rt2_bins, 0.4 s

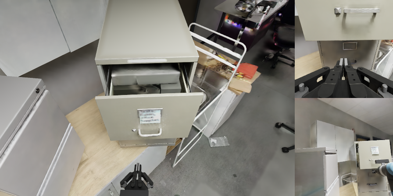R 342 -140 441, 66 -69 -28, -72 -69 1, 1. Camera 150 -1 1177, 45 -45 -77, -71 -71 0

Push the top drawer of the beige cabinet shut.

0 129 115 140 106 106 129 254
